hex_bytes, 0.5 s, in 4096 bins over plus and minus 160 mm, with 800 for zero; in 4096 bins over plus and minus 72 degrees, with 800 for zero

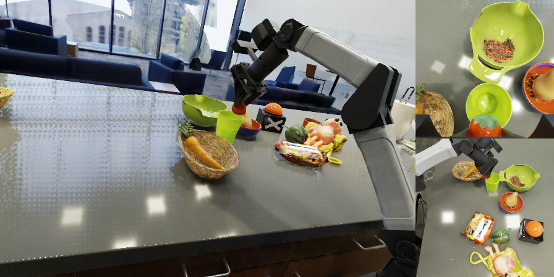R 149 182 722, -39 81 43, 72 -2 69, 41. Camera 344, 9 40 91, 98 -21 0

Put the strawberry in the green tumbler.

7F982D80A7EF7FF809880
